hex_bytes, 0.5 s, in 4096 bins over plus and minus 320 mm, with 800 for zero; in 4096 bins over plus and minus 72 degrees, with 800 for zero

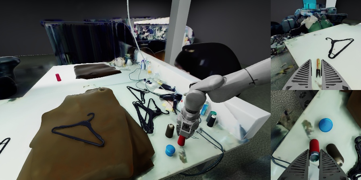R 281 554 426, 11 98 18, -85 1 52, 33. L -663 554 24, -81 50 32, 36 0 93, 32. Base. Camera 649, 0 50 87, 100 0 0

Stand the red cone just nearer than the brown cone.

81D80B84D7F88067FDC8D800800800800800800B73800800800
